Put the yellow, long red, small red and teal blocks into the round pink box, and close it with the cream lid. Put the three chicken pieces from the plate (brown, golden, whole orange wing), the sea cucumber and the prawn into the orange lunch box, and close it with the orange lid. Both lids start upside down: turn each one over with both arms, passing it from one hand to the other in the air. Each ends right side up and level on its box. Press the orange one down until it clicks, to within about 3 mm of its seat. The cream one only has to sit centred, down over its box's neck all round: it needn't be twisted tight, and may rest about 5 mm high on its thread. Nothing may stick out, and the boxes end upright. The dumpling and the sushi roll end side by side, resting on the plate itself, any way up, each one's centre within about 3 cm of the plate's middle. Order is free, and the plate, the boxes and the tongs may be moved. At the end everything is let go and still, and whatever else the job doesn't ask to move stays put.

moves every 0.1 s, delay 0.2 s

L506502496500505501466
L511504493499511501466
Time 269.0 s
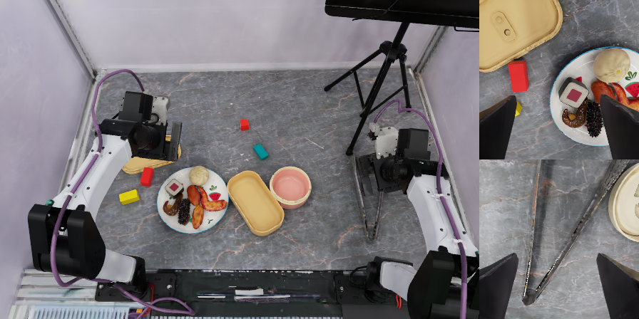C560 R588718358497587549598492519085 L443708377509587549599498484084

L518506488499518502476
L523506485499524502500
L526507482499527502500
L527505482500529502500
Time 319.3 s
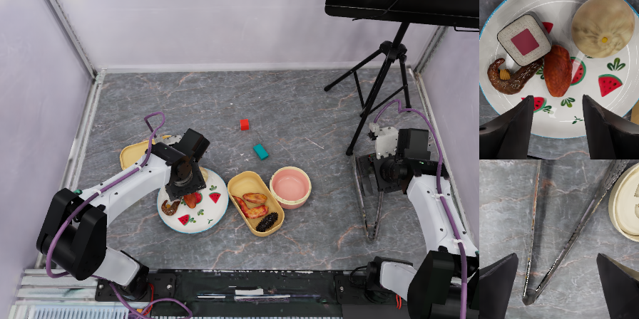C560 R588718358497587549598492519085 L459726357486594532592500539048

hold
hold
hold
L501498501
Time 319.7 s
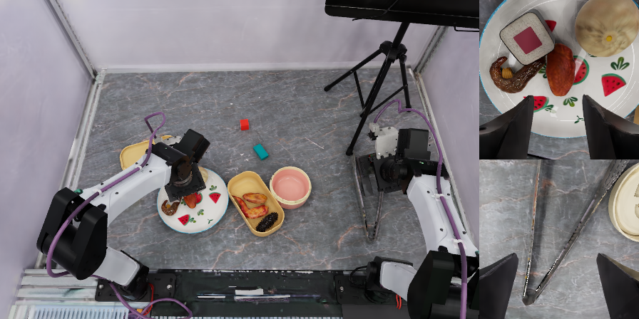C560 R588718358497587549598492519085 L458727356485594531592502539048

L501498502
L501498502
L504506502501502499495
L505512501501503499495
L505513501501503499500
L503517501
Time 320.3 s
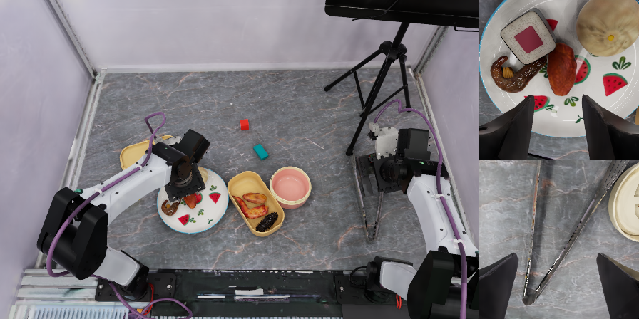C560 R588718358497587549598492519085 L459727356485594531592502539044

L503518500
L503518500
L503517499
L503514499
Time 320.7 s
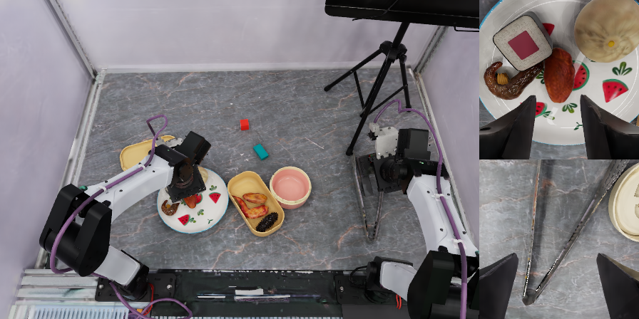C560 R588718358497587549598492519085 L459731357485594531592502539044

L503513499
L502514499
L502515499
L502512498
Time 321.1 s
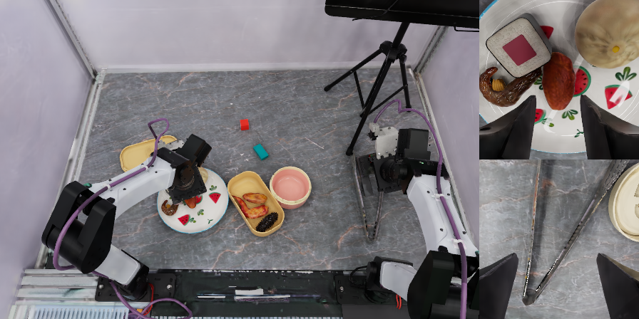C560 R588718358497587549598492519085 L459733357485594531592501539044

L502509498
L502506499
L502506498
L501506497
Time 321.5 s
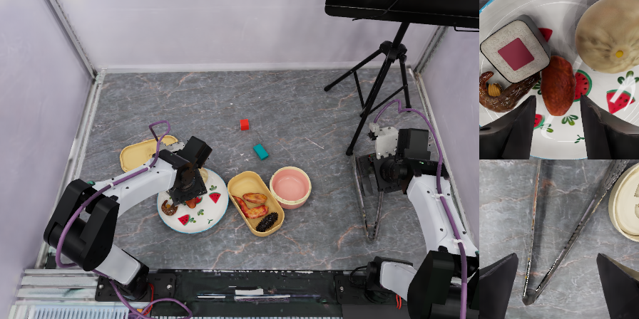C560 R588718358497587549598492519085 L459735357485594531592501539044

L501506497
L501505497
L502502498
L502501500
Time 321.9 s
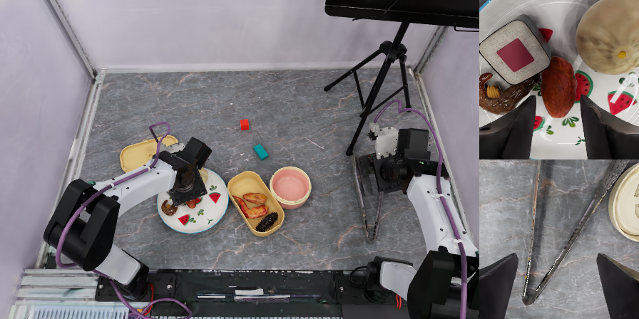C560 R588718358497587549598492519085 L459736357486594531592501539044

hold
hold
hold
hold
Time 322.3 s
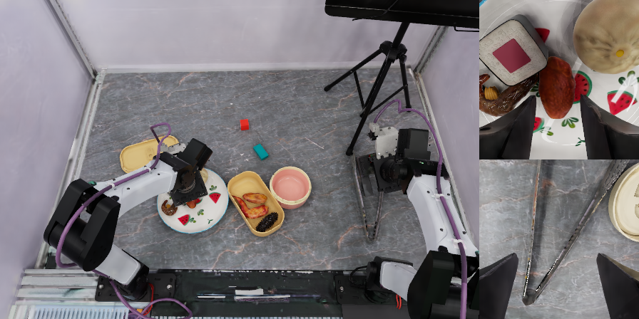C560 R588718358497587549598492519085 L459736357486594532593501538044

L500500499499500499460
L500500499499500499460
L500500499499500499468
L500500499499500499468
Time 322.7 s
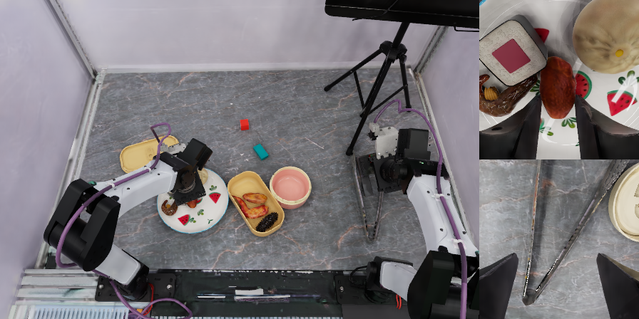C560 R588718358497587549598492519085 L459736357486594532593501537033

L500500499500500499468
L500483498
L500467498
L503446499499503500490
L506427504501507500490
L511437506501514501490
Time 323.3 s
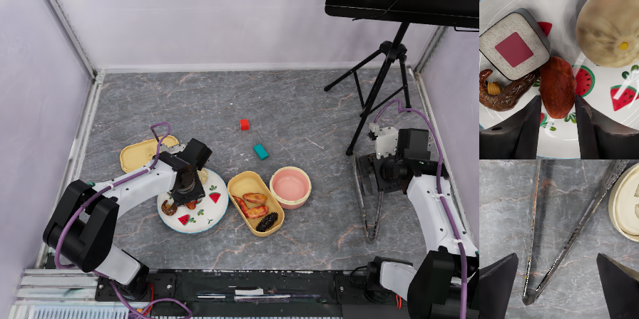C560 R588718358497587549598492519085 L459734355487595530593502537033

L511458500498520504490
L512482494495525507490
L513492496494528507490
L516495501496528506490
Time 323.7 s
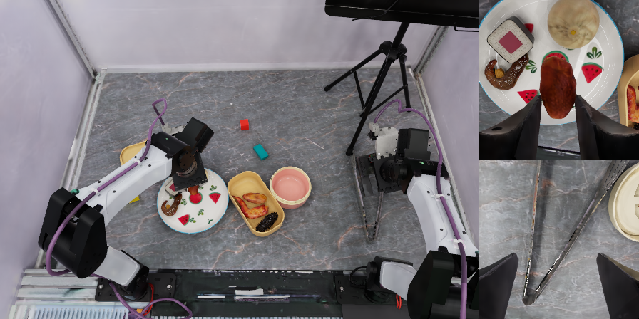C560 R588718358497587549598492519085 L464718359491594533597500525033

L518493505497529505490
L520491507499529504490
L521491508499530504490
L520492508500529504490
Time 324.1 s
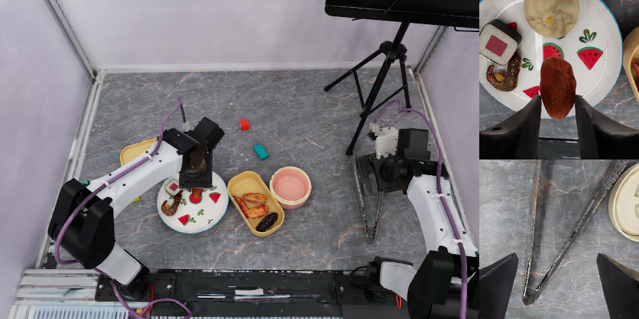C560 R588718358497587549598492519085 L468719357494596528600507499033

L521492508500529503490
L521492508500529503490
L522491509500530503490
L522492510501530502490
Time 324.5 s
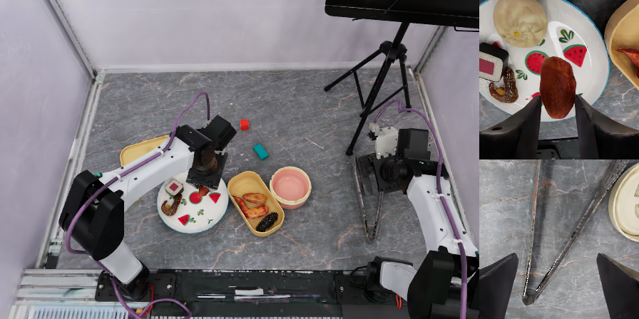C560 R588718358497587549598492519085 L473720358498596526595510472033

L522492509501530502490
L522492508501530502490
L524491509502530502490
L525492510502530502490
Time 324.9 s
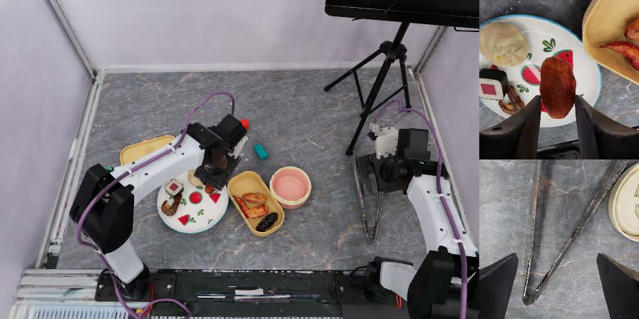C560 R588718358497587549598492519085 L478720359502597524584512446033

L524492509502530501490
L524492509502530501490
L524492509502530501490
L526491509502530501490
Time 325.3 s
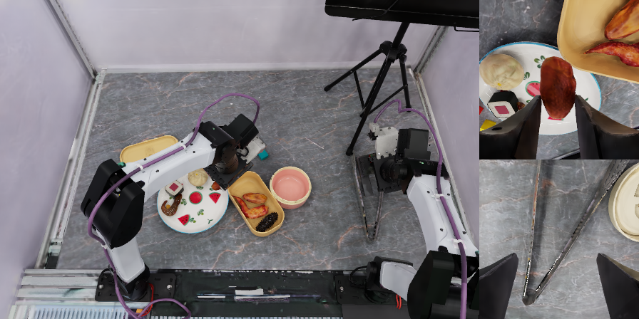C560 R588718358497587549598492519085 L484721360506597522565513425033

L527492509502530500490
L526492508502530500490
L525493507502530500490
L525492507503529500490
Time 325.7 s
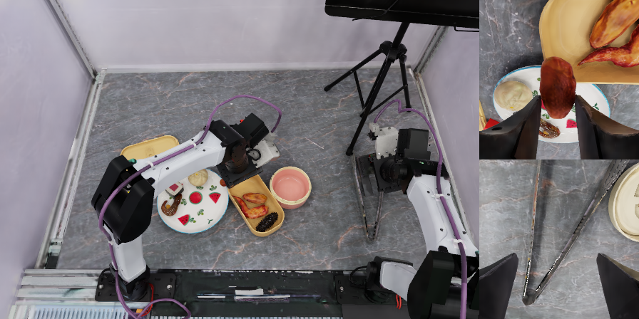C560 R588718358497587549598492519085 L490721362510597520542514411033

L524492506503527500490
L521492505502523500490
L517494504502519499490
L513497503501516499490
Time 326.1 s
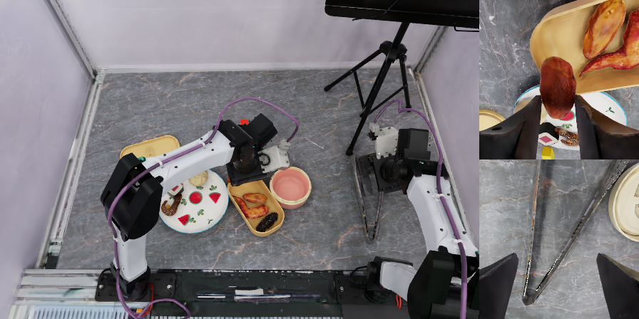C560 R588718358497587549598492519085 L495721363514597518518515403033

L510499502501514500490
L511502502501513500490
L511503502501513499490
L511501502501510499490
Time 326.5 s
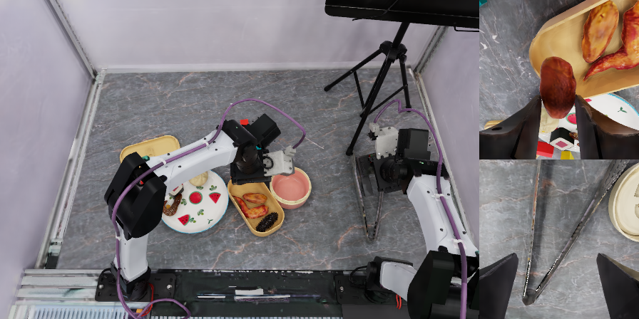C560 R588718358497587549598492519085 L497722364515598516503515401033

L510498502502507498490
L509498501501504498490
L509497501501503498490
L508498500501502498490
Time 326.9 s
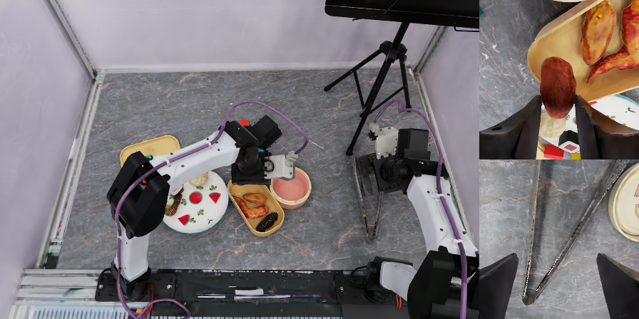C560 R588718358497587549598492519085 L497724364516598514495515401033

L508497501
L507497501
L505497501
L504497502
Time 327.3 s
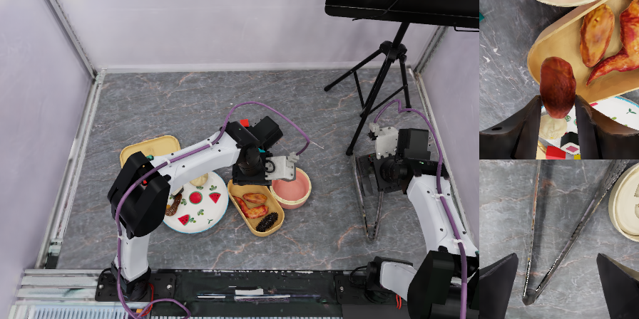C560 R588718358497587549598492519085 L498724363516598514493516401033

L503497502
L502497502
L502497502
L501498501
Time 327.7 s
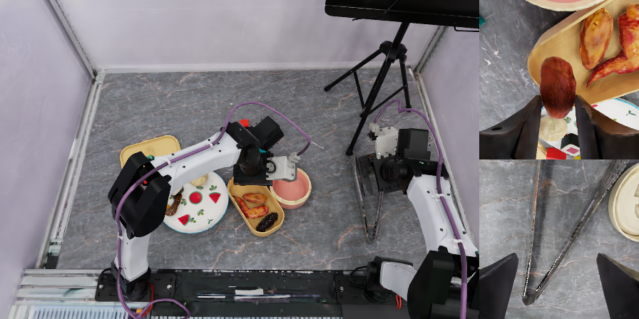C560 R588718358497587549598492519085 L499723364517597515493516402033

hold
hold
hold
L499509499
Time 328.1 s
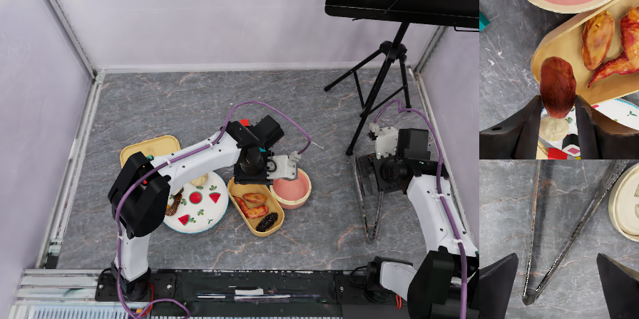C560 R588718358497587549598492519085 L499723364518597515493517402033

L498517498
L497518498
L495523496
L495522496
L496523496
L495522496
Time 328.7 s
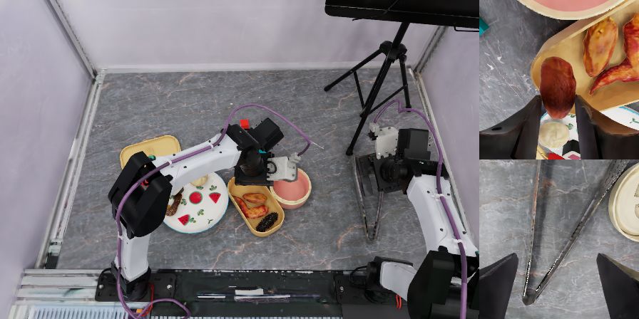C560 R588718358497587549598492519085 L500726365519597516493518402033

L495520496
L495518496
L495517496
L495518496
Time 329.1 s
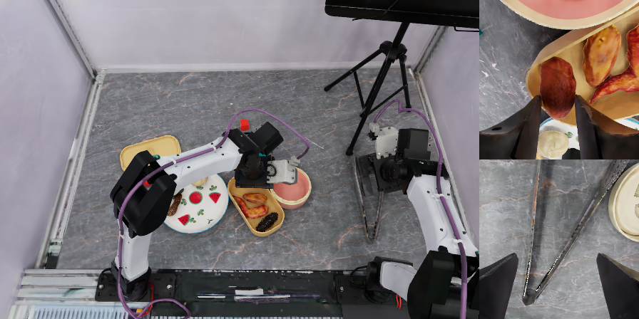C560 R588718358497587549598492519085 L500730365519597516493518402033

L495517496
L495514496
L495511496
L495509496
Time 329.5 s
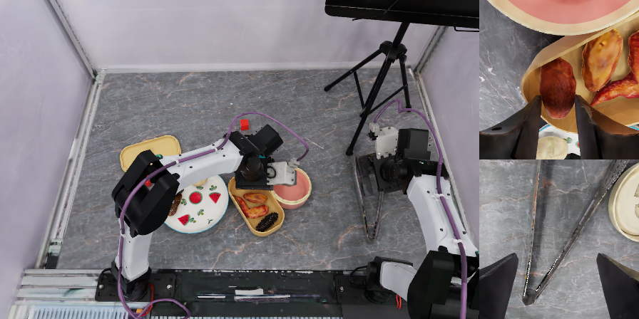C560 R588718358497587549598492519085 L500732365519597516493518402033

L495509496
L495509496
L495508496
L496505497
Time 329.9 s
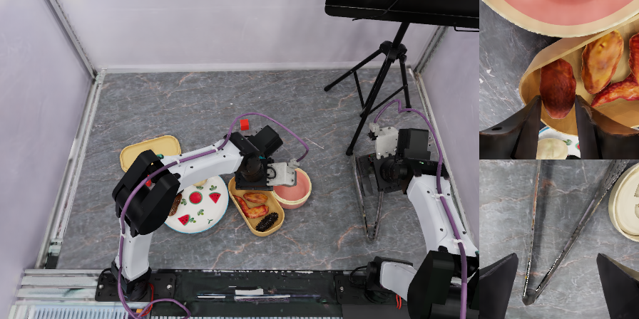C560 R588718358497587549598492519085 L500734364519597516493518402033

L497502498
L498501499
hold
hold
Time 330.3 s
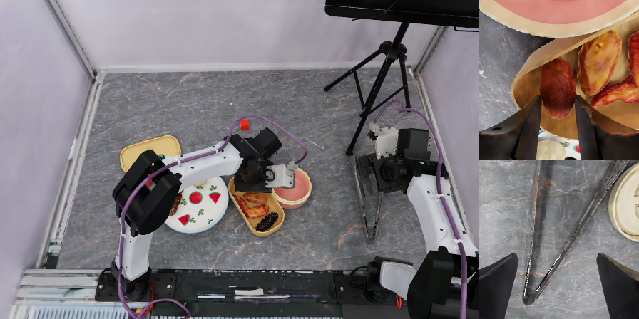C560 R588718358497587549598492519085 L499735364518597515493517402033

hold
hold
L499499500500500500514
L499499500500500500508
L499500500500500500507
L499499500
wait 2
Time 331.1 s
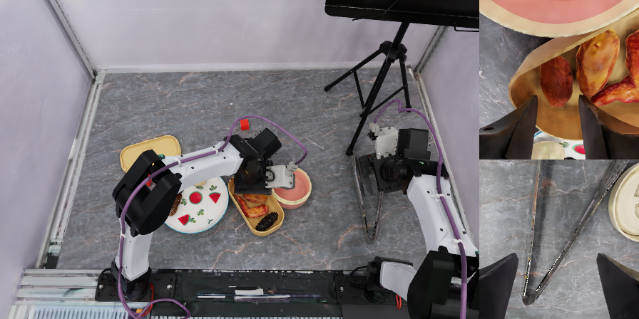C560 R588718358497587549598492519085 L499735363518597515493516402040

hold
L500482500
L499466500
L491450499501494497500
L486435501503489494500
L476444498504482491500
L470458497504477489500
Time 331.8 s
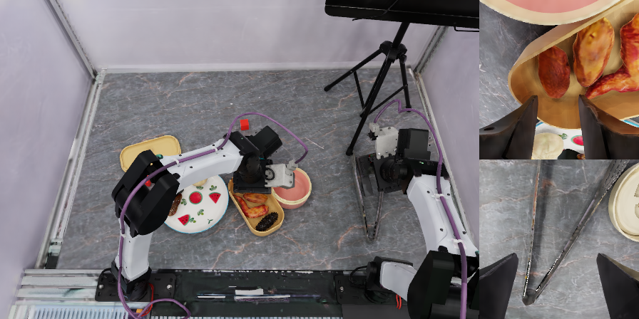C560 R588718358497587549598492519085 L498731362516598514493515401040

L466478496503473488494
L464494493502472489494
L469498496503472488495
L473495499505472486500
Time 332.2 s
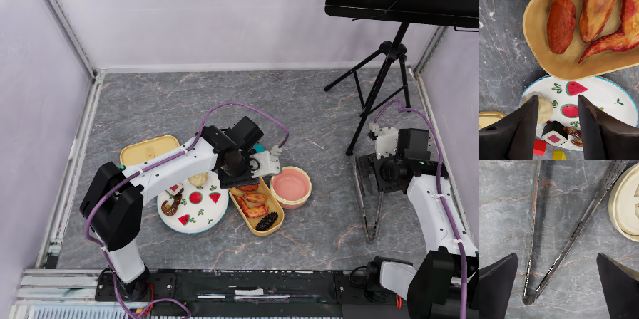C560 R588718358497587549598492519085 L486721360521596520517517403035

L475491502507472485500
L475490503507471485500
L475491503507471485500
L475493503507471486500
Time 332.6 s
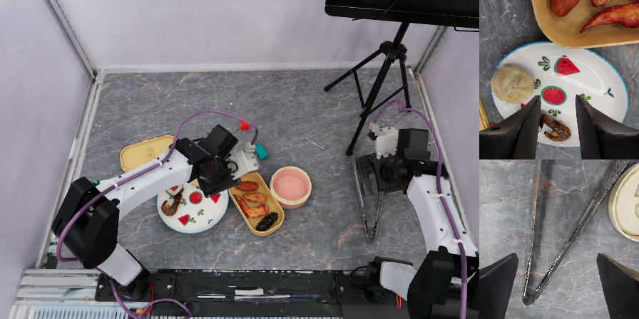C560 R588718358497587549598492519085 L477722357523594526538516409034

L473494503507472486500
L473494503507472487500
L472493504507472487500
L472494504507472487500
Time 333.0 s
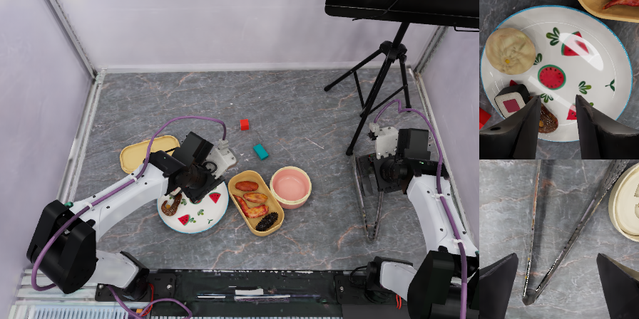C560 R588718358497587549598492519085 L468723355524590535562513423034

L482493506507479490500
L484494505506481490500
L487494506506482491500
L484495505505482491500
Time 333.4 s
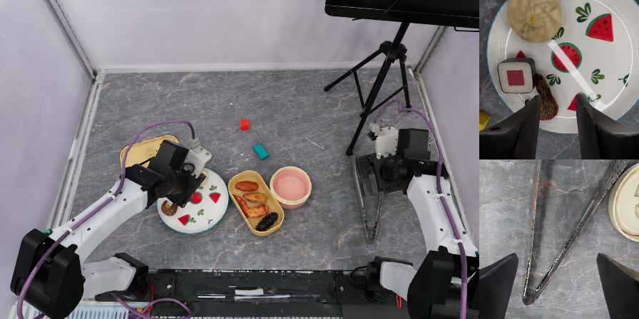C560 R588718358497587549598492519085 L458723354523587544580508441034

L488494505505486493500
L493496507505488494500
L496499507505490494500
L495502507504489494500
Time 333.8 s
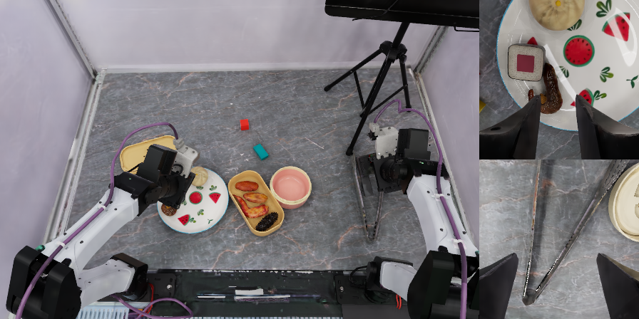C560 R588718358497587549598492519085 L454723353521585548587505451034

L494500507505489494500
L495498509506489494500
L496498509506490495500
L497497509506491495500
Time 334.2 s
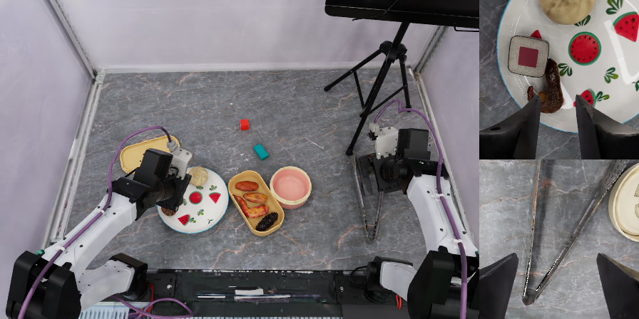C560 R588718358497587549598492519085 L452725353520585549591503458034

L498496509505493496500
L499494510505494497500
L500493510505496498500
L500493510505496498500
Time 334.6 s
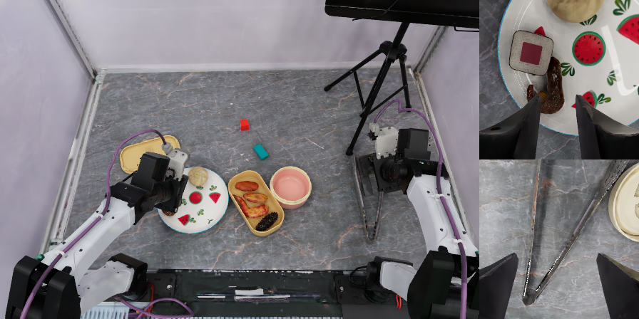C560 R588718358497587549598492519085 L451727352520584551593501463034

L500493509505497498500
L500494508504497498500
L500495506503498499500
L499498503
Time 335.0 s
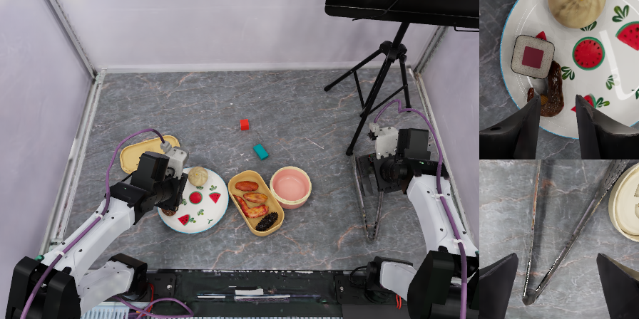C560 R588718358497587549598492519085 L451726354520582553594500465034

hold
hold
hold
hold
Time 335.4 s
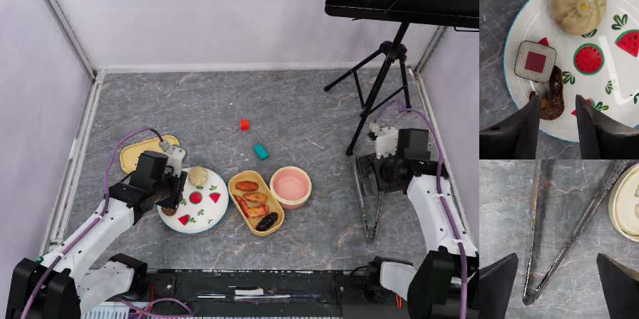C560 R588718358497587549598492519085 L451725355521581555594499466034

L500508499500499501500
L500515498
L500516498
L500516499
